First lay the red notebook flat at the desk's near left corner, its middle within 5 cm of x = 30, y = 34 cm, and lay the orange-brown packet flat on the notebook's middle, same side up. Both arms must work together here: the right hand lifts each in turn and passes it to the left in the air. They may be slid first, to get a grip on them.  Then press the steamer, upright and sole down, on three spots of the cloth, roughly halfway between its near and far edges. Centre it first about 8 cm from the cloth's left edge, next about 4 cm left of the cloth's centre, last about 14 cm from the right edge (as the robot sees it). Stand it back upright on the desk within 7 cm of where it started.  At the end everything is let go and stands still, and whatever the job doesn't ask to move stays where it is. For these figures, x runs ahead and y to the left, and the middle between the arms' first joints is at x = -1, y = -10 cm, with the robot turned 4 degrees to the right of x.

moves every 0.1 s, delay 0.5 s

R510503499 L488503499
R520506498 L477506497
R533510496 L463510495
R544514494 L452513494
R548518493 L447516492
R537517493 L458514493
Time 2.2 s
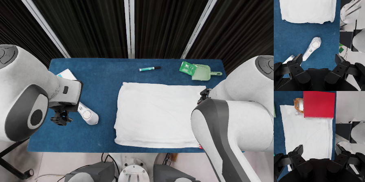C568 R563640282502600497497497400085e556552166 L440638288501600500493500400085e432553170

R536518493 L460514492
R537519494 L459515492
R542520494 L454516492
R535518495 L461514493
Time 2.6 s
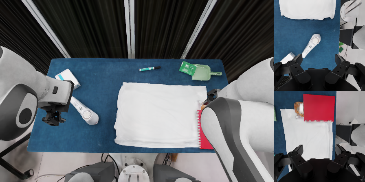C568 R571640281501600498496498400085e556552166 L432639288502600499494500400085e432553170

R537519495 L459515493
R539520496 L457517494
R544521495498498499500 L452519494
R537519496498498499500 L461517495
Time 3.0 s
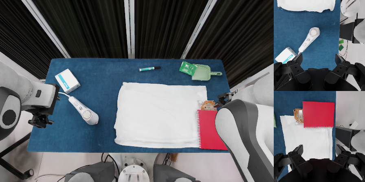C568 R582643279501600499496499400085e556552166 L420642286502600500494500400085e432553170

R538519495497498499500 L459518494
R539519496497498499500 L457518495
R541518496498498499500 L453518495
R536515497 L460515496
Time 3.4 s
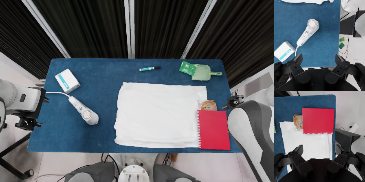C568 R592646278501600499496499400085e556551168 L408644285502600501494501400085e432553170

R534514498497499499500 L463513497498501501500
R530512499497499499500 L467511498498501502500
R528511499497498498500 L469510498498501502500
R525510499497498498500 L471509498497501502500
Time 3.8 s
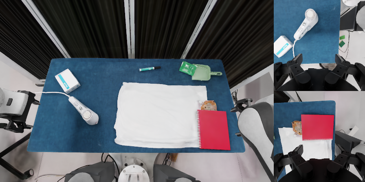C568 R602650276501600499496499400085e557549172 L397648283502600502494502400085e432552173

R522510499497498499500 L474509498497502502500
R517508499497498499500 L479508498497502502500
R516508500497498499500 L482507498498502502500
R516508500498498499500 L483507498498501502500
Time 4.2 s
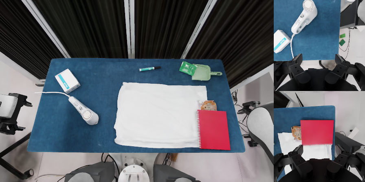C568 R610653275500600499495499400085e559548175 L389651282502600502495502400085e431550176

R517508499498498499500 L482507498
R517508498498498499500 L481507497
R517508498497498499500 L480507497498501502500
R515507499497498498500 L483507498498502502500
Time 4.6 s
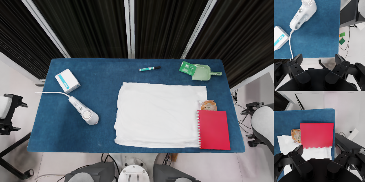C568 R614654274500600499496499400085e560547178 L384652282502600502494502400085e431549179

R512507499497498498500 L486506498498502502500
R510506500497498498500 L489506498498502501500
R509506499497498499500 L490505498497501501500
R509505500498499499500 L491505498498501501500
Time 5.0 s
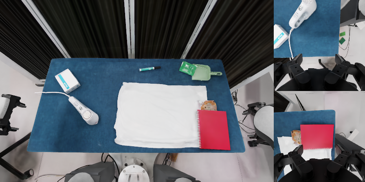C568 R617655274500600499496499400085e560547179 L381652282502600502495502400085e430549180

R509505499 L491505499498501502500
R508505500 L492504499
R505504500 L494503499
R503503500 L497502500
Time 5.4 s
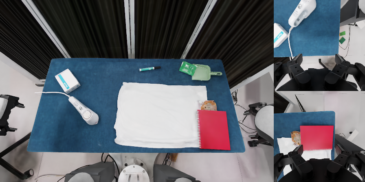C568 R618655274501600499496499400085e561547180 L380653282502600502494502400085e430548181

hold
hold
R499498500
R499498499 L502498500
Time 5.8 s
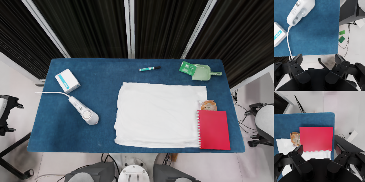C568 R620656274501600498497498400085e561546181 L378654281501600500494501400085e430548182

R498498499 L502498500
R498499499 L502498500
R498499499 L502499500
R498499499 L502499499
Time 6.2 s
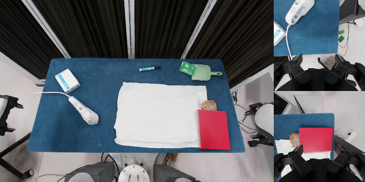C568 R620657274501600497497497400085e562546183 L377654281500600500493500400085e430548184

R498499499 L501499499
R498499499
R498499499
R497504504501506500487
R495510509501513501487
R493517515502521501489 L502499499
R491524519501525502500 L502499499
R489529523501527503500 L502499499
R489532525501528504500
R489533526501528504500
R490533526500529504500
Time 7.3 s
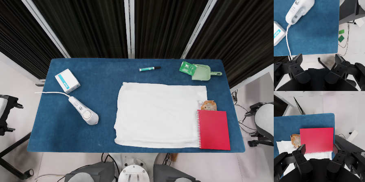C568 R621657275502600498491498400072e562546184 L377654281500600500493500400085e430548184

R490532526500529504500 L502501499
R491530526501529504500 L502501498
R492529527501529504500 L501501499
R492528528501529503500
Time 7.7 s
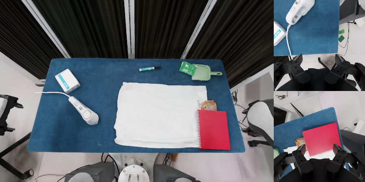C568 R619662280501600501467501406072e563545189 L377654282500600500493500400085e430548183

R492528528501529503500
R492529529501529503500
R492530530501528504500
R492530530500528504500
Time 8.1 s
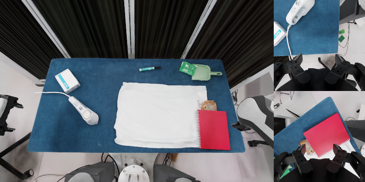C568 R617670285500600503443502418072e565544198 L377654281500600500493500400085e430548183

R492531530500529504500
R492531530501529504500
R492531530501529503500
R492531529501529503500
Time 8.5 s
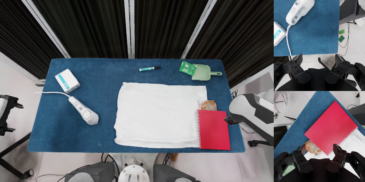C568 R616676291500600505423503436072e567545206 L378654281500600500493500400085e430548183

R491532529501529503500
R491533529501529503500
R492537527501526503500
R493539525500523503500
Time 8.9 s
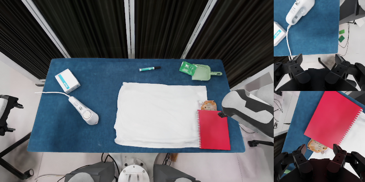C568 R614682297499600508409502459072e568546215 L378654281500600500493500400085e430548183

R494535520500517503500
R496533516499512502500
R496530513500508502500
R496527511500506502500
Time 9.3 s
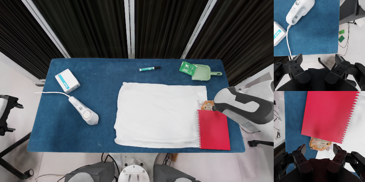C568 R613688303500599510401501485072e570548224 L378654281500600500493500400085e430548183

R496524509500505502500
R497521508500504501500
R498520507500503501500
R499519507500503501500
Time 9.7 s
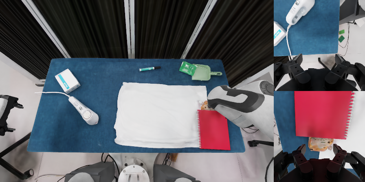C568 R612696306500599510400500499072e571552232 L378654281500600500493500400085e430548183

R498520507500503502500
R499520507
R499518507
R499515506
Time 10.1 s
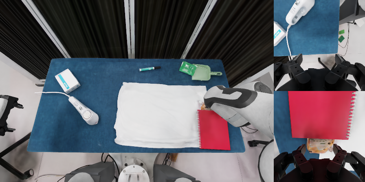C568 R611701307500599510400500502072e572554237 L378654281500600500493500400085e430548183

R499512506
R498511506
R498510506
R498510506
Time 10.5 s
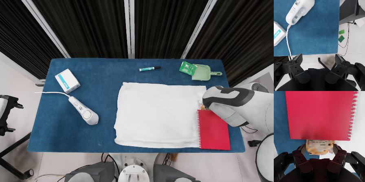C568 R611703307500599510400500503072e572555239 L378654281500600500493500400085e430548183

R498509505
R500508504
R500505502
hold
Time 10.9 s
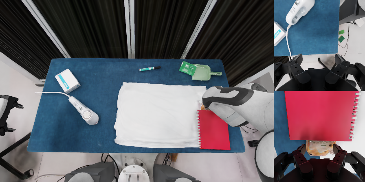C568 R611704307500599510400500503072e573556240 L378654281500600500493500400085e430548183

hold
R500496500
R499496499
R499496499
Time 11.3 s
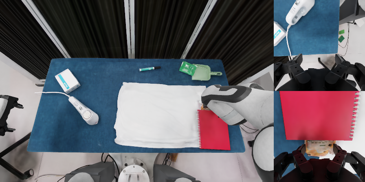C568 R611707309499599510400499504072e573557242 L378654281500600500493500400085e430548183

R499497499
R499497499
R499497499
R499497499
R499497499
R499497494
R499497489
R499498483500499500500
R498499478500498500500
R497499475
R496499475500497500500
R495499475
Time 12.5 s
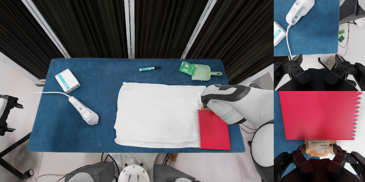C568 R611707309499599510400499504072e574558243 L377654281500600500493500400085e430548183

R496499474500497500500
R496500473
R496500473500497500500
R496500473500497500500
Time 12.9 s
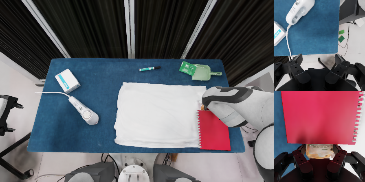C568 R612708305499599510400499503072e574557242 L377654281500600500494500400085e430548183

R496500473500497500500
R496500473500497500500
R496500473499497500500
R496500479
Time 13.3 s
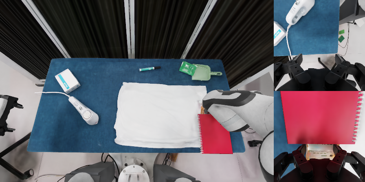C568 R612708300499599511400499500072e575556239 L377654281500600500494500400085e430548183

R496499484
R496499490
R496499492
R496498493
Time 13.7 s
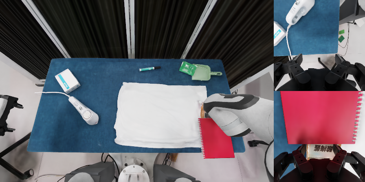C568 R612708295499599511400499497072e575555237 L377654281500600500494500400085e430548183

R497498493
R497487496
R497476500
R500463495502497499500
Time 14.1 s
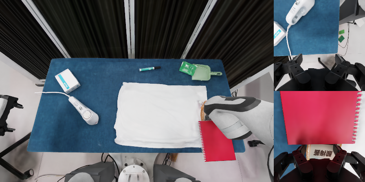C568 R612709292498599510400499496072e576554236 L377654281500600500494500400085e430548183

R502453488503495499500
R505460479507489497500
R508470471510484495500
R509483467512480494500
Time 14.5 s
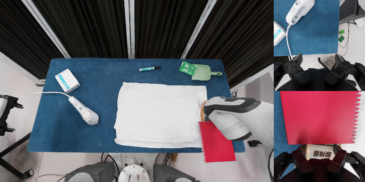C568 R611708291499599510400499495072e575553234 L377654281500600500494500400085e430548183

R513492467513479492500
R516497469514478492500
R518497472515476491500
R519496473517474490500
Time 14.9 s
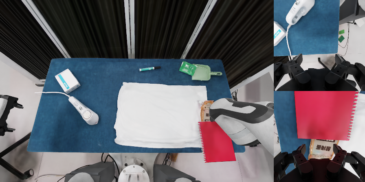C568 R613697289500599515401502488072e571549224 L377654281500600500494500400085e430548183

R521494472519472490500
R522492473521471490500e506497474
R523490473523470490500e506496470
R525489472524470489500e507496467
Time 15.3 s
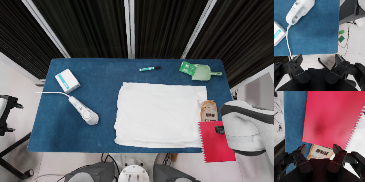C568 R616695279501596526405509471072e569546217 L377654281500600500494500400085e430548183

R524488471524471489500e506497467
R523488471523472490500
R521488473521475491500
R518489476518477492500
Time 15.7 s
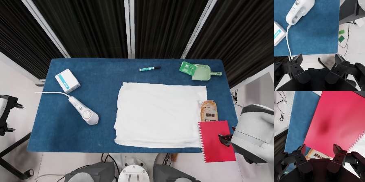C568 R619695271501593536413519454072e570546214 L378654281500600500493500400085e430548183

R516491477516477492500
R515494476515477492500
R517497474514477492500
R518502471513477492500
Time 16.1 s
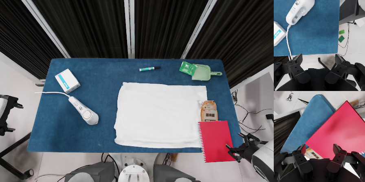C568 R625694261497583555433539437072e572546207 L378654281500600500493500400085e430548183

R518509467512477492500
R515517464510477493500
R512523462509476493500
R505529460509477492500
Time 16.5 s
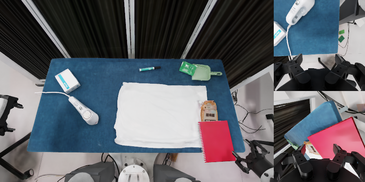C568 R628690254490572569452557433072e575546202 L378654281500600500493500400085e430548183

R500532459510477492500
R491538459511478492500
R485540460510481492500
R485537466507484495500
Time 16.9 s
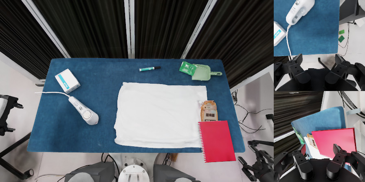C568 R630688248484560578474574438072e581547203 L378654281500600500493500400085e430548183

R484534471506486497500
R486529476505487498500
R488525479505489498500
R490522479504490499500
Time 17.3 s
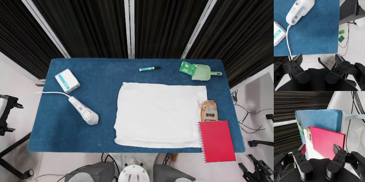C568 R629692239477551583497585447072e594553209 L378654281500600500493500400085e430548183

R491520480503491500500
R493517483501492502500
R494516484501492502500
R493515485501492503500
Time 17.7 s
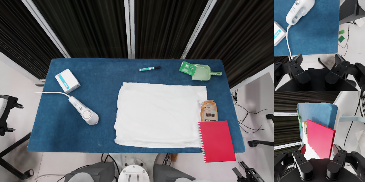C568 R624699233474546585509589455072e606560212 L378654281500600500493500400085e430548183

R493515484501492502500
R492516483501492502500
R492516483501493503500
R494514485500494504500
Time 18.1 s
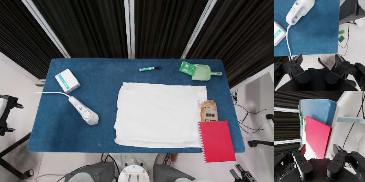C568 R622702231473543586515590459072e611564212 L378654281500600500493500400085e430548183

R495513487500494504500
R497511488499494504500
R497510489499494505500
R497510489499494505500
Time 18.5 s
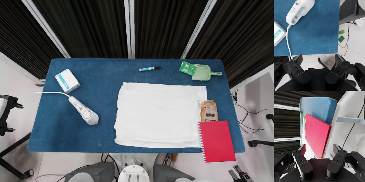C568 R620704230472542586519591462072e613566212 L378654281500600500493500400085e430548183

R497510488499495505500
R498510489498496505500
R498510491498497504500
R498507495498499504500
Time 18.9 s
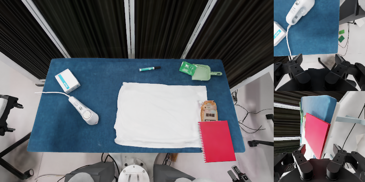C568 R620705229472541587520591463072e615567212 L378654281500600500493500400085e430548183

R498503498
hold
R500497501
R501496502
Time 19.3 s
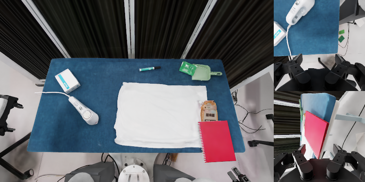C568 R619706227467541585520591464072e616569212 L378654281500600500493500400085e430548183

R501496502
R501496502
R501496502
R501496502
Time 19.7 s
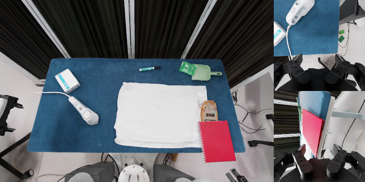C568 R619708226465541585517591463072e619572213 L378654281500600500493500400085e430548183

R501496502
R501496502
R500497502
R499498501
R498499500
R497500499
R497500499
R497501499
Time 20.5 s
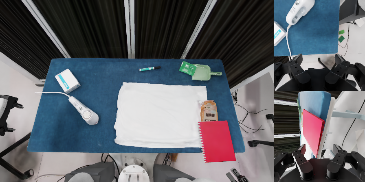C568 R619708226465541585517591463072e618571213 L378654281500600500493500400085e430548183

hold
hold
hold
hold
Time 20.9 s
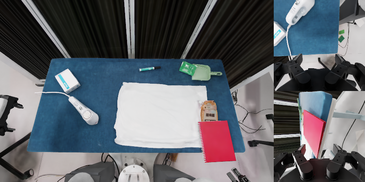C568 R619707226466541585517591463072e618571213 L378654281500600500493500400085e430548183

hold
hold
hold
R498503504507500502479
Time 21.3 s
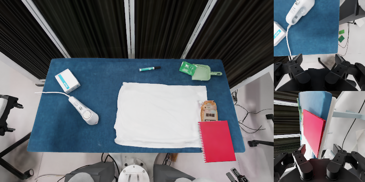C568 R619707226466541585517591463072e618571213 L377654281500600500493500400085e430548183

R496506508514500504479
R494511512521500507481
R493519511525500509500
R493527508526500510500
R492532507527500511500
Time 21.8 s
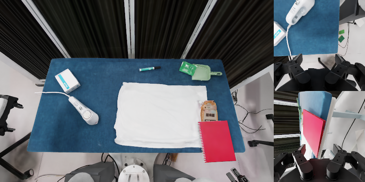C568 R619707226466541585517591463071e618571213 L377654281500600500493500400085e430548183

R491532509528500511500e548590470
R491530512528500511500e540587468
R495524510521500508500
R497517510515500505500
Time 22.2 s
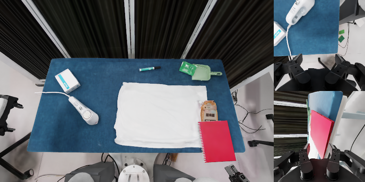C568 R617705231465525590513597478051e623577210 L377654281500600500493500400085e430548183

R498511510510500502500
R499505512508500501500e506518490
R499503512507500501500e504513489
R499504512506501501500
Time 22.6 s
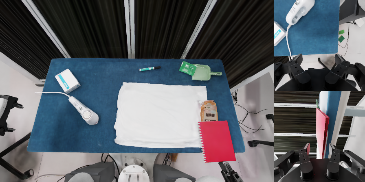C568 R614710235464501593503600500051e634593204 L377654281500600500493500400085e430548183

R499505510504501500500
R499505509503501500500
R498504509503502501500
R499504508503502501500e502507487
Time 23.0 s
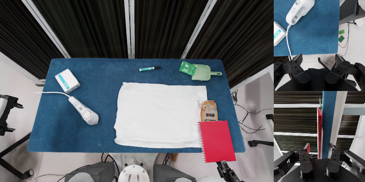C568 R612713238464493593501600507051e637601202 L377654281500600500493500400085e430548183

R500504506503502501500e502507487
R500504504503502501500
R501502502503503501500
R500502501502502501460
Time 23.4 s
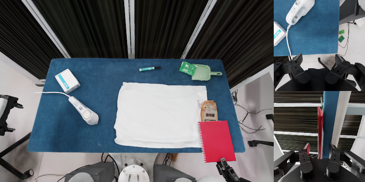C568 R612712240463492592501600509051e637601201 L377654281500600500493500400085e430548183

R500502502502502501460
R499502502502501501460
R499502502502501501466
R499503501501501501480
